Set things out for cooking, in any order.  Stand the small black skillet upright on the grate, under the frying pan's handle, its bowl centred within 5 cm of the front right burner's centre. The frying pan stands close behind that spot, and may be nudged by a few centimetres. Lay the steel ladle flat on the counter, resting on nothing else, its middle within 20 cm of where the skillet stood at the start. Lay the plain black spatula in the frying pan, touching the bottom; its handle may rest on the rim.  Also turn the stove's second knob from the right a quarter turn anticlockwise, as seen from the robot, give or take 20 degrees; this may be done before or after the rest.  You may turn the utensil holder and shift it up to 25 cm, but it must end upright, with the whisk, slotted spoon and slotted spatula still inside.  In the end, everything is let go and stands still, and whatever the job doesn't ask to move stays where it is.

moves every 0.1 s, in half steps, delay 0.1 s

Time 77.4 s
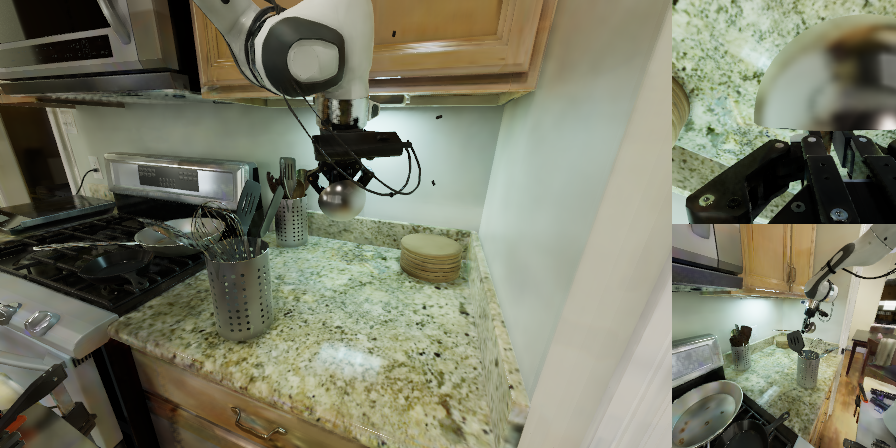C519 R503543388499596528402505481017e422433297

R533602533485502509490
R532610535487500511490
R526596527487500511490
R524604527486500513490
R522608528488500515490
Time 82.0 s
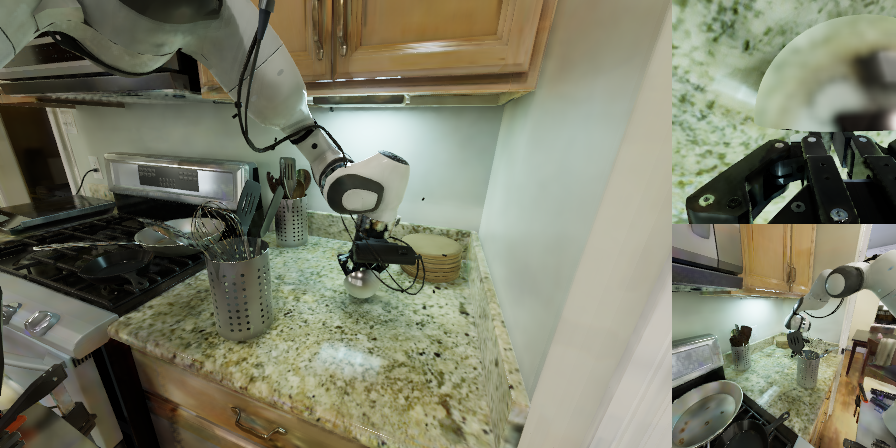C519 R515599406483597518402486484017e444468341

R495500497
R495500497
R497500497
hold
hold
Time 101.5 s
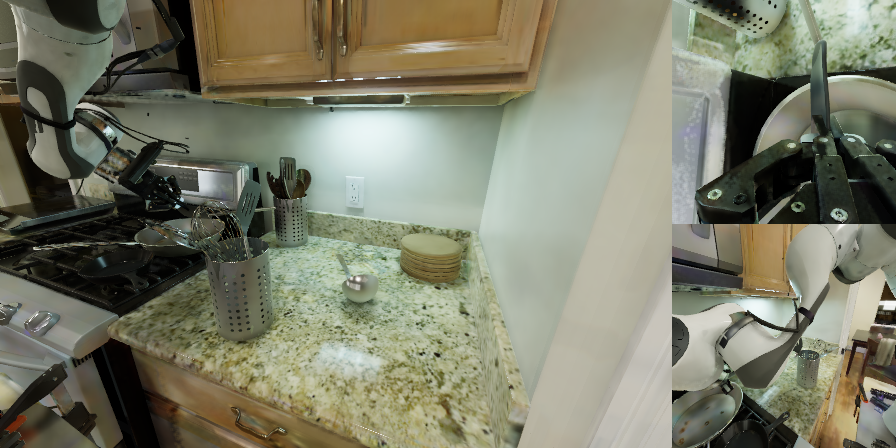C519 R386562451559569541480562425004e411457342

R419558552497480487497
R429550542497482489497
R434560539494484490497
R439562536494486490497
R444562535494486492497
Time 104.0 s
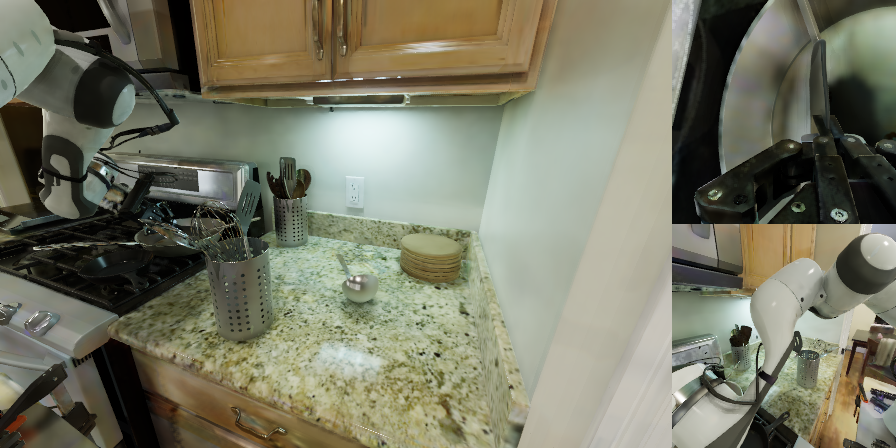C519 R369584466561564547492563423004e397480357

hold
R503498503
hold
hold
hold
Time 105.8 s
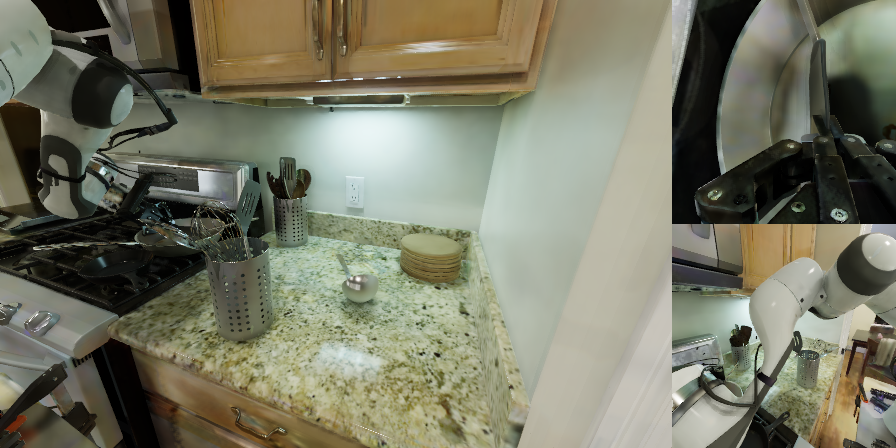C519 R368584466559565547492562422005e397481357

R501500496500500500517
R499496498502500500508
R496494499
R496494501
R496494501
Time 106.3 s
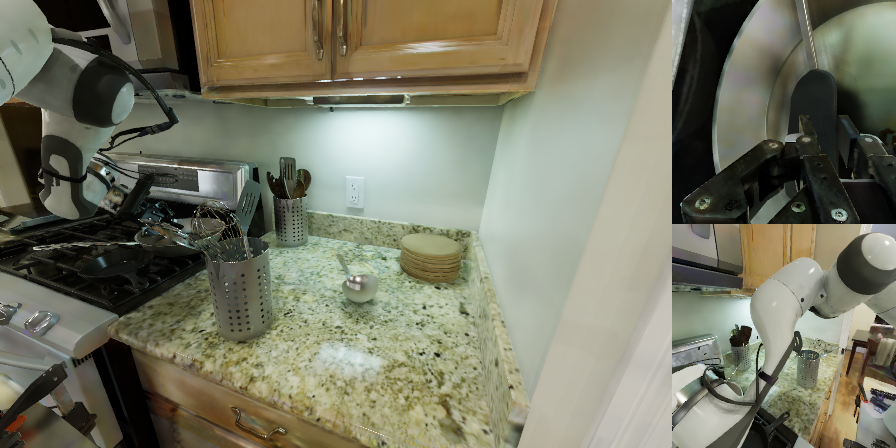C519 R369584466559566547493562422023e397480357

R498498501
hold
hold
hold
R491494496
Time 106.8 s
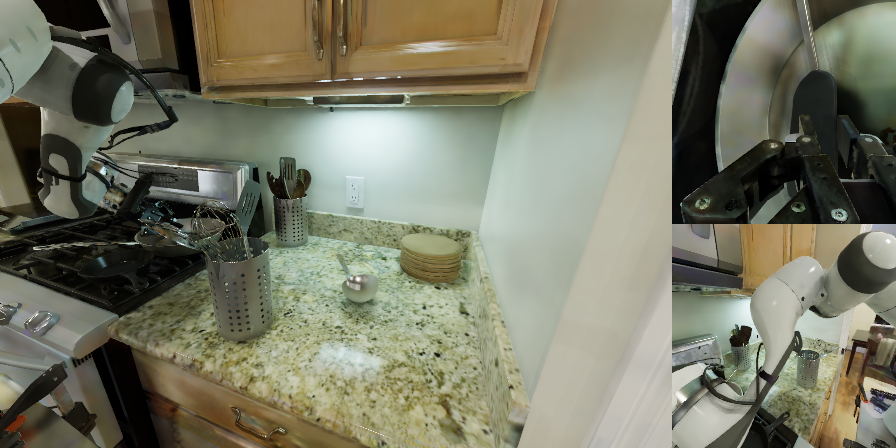C519 R369584466559566547492563422023e397480357

R485486492
R475474483
R469464476
R465452466
R463442460
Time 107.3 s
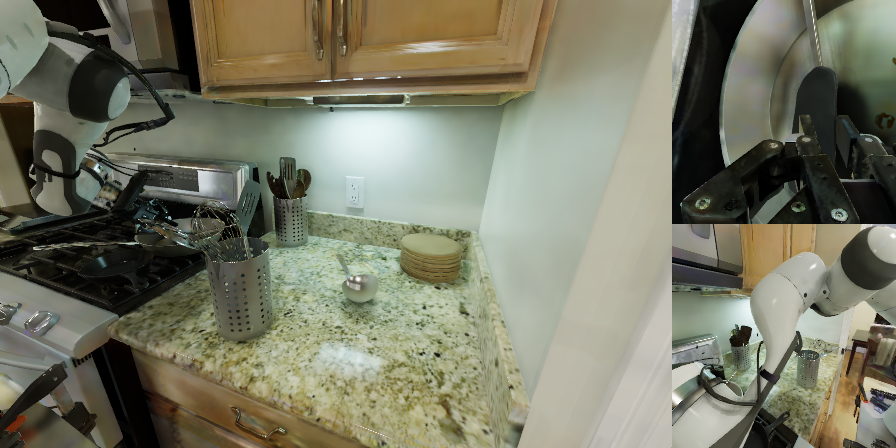C519 R363581464557566548492563423023e396477355

R462422455500504494500
R461408451498504493500
R461396449498504493500
R461390449498502493500
R479420462498502493500
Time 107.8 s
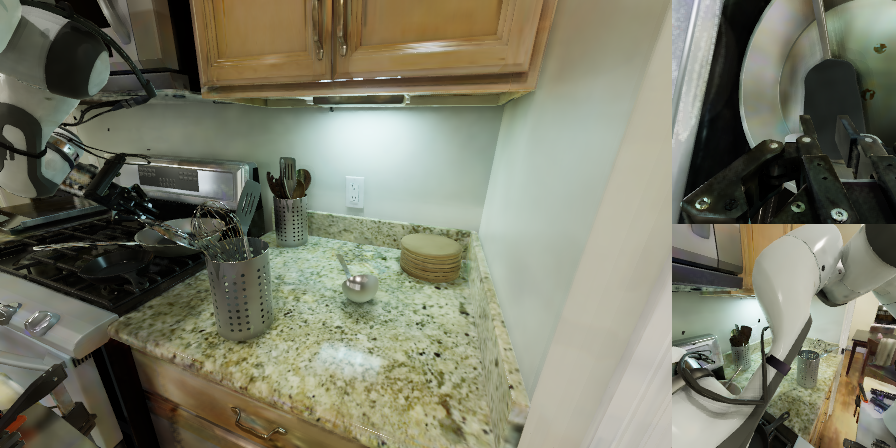C519 R353565457557566548491564423023e393470351

R494452474496500493500
R508482484496502493500
R515498489494502492500
R514502493493502494500
R514500495495502495500
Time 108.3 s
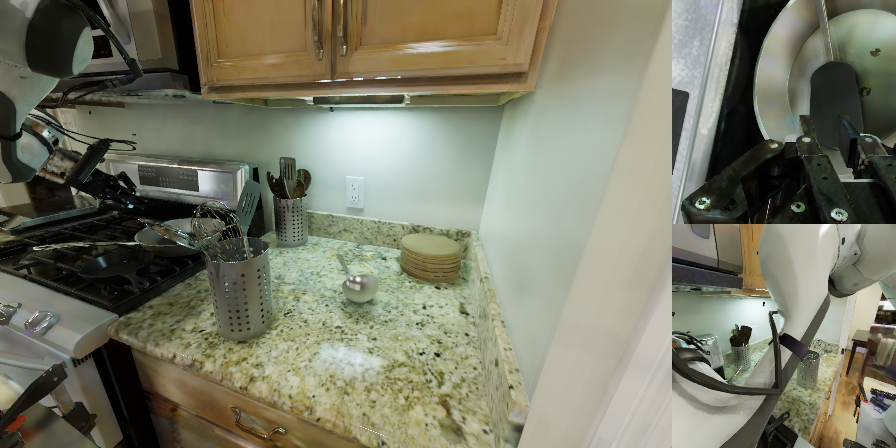C519 R351559454558565548492564424023e392465347

R509498498495502495500
R506498500
hold
R497498503
R497498505
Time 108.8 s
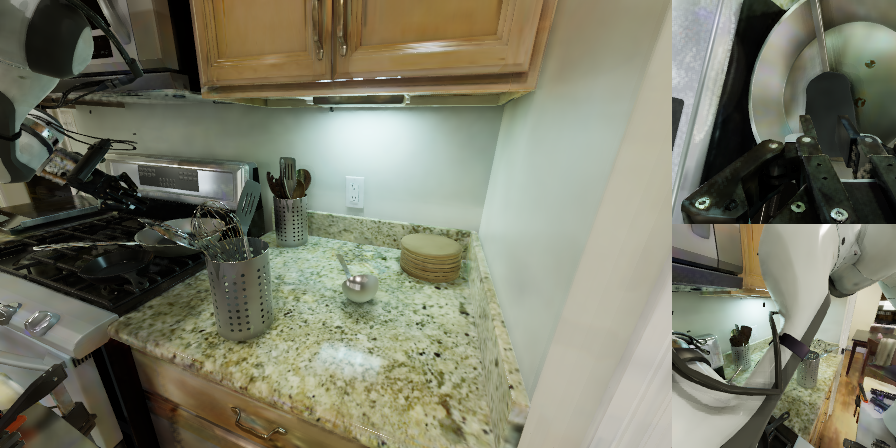C519 R353559453560565547493562422023e392465347

R497498505
R495498505
R495500503
R496502501
R498504501
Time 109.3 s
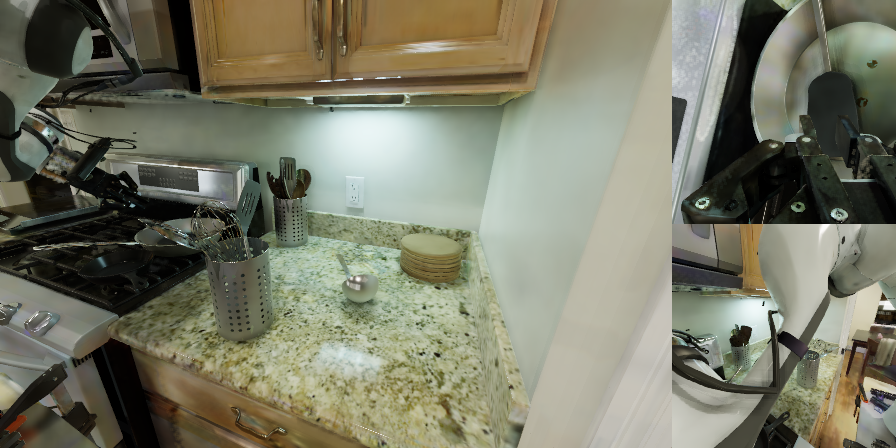C519 R353559454560565547493563422023e392465347

R498504501
R500504502
R500504502
hold
hold
hold
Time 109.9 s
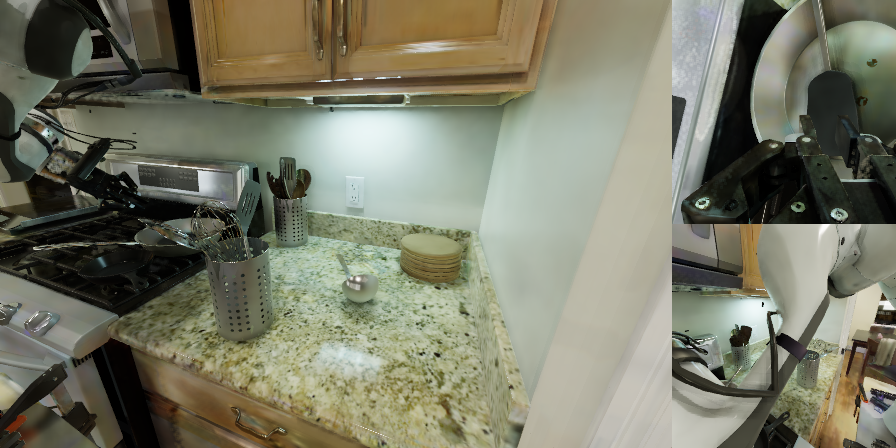C519 R353559454560565546492562422023e392465348

hold
hold
hold
hold
hold
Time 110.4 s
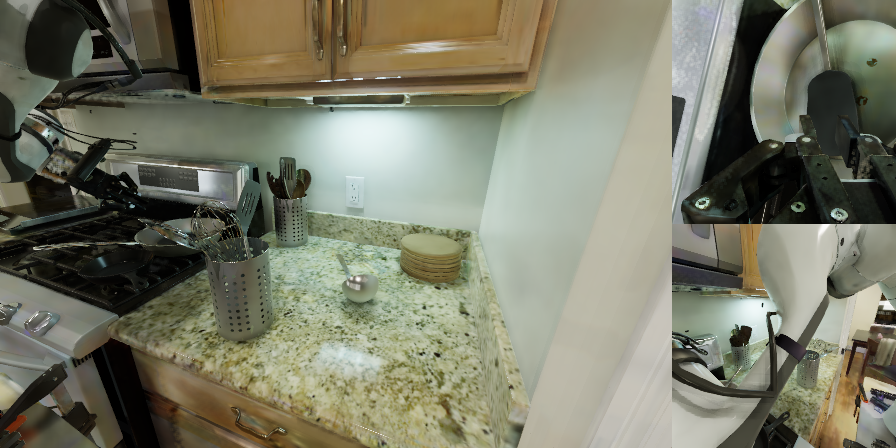C519 R353559454560565546492562422023e392465348

hold
hold
hold
hold
hold
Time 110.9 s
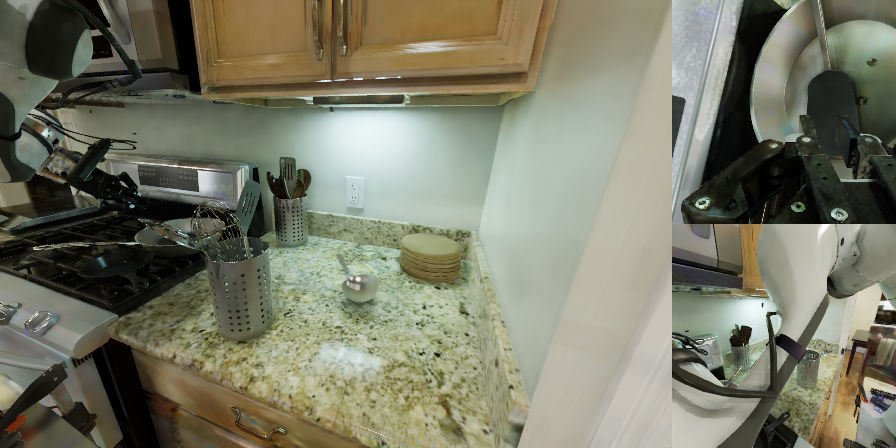C519 R353559454560565546492562422023e392465348

hold
hold
hold
hold
hold
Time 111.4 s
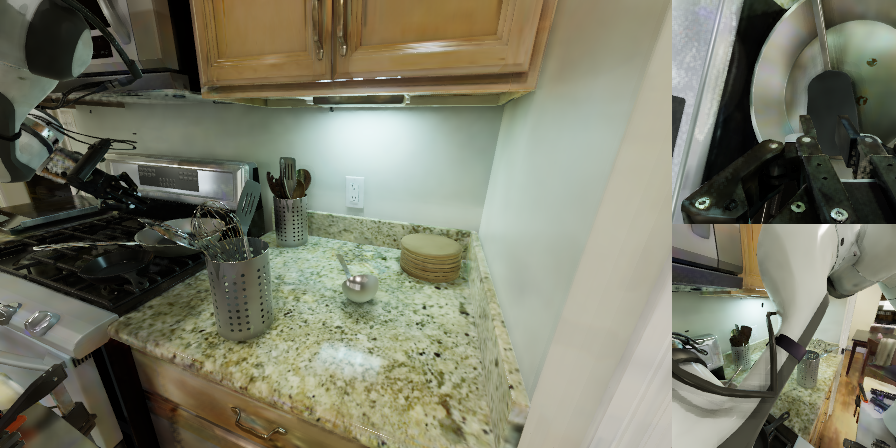C519 R353559454560565546492562422023e392465348

done
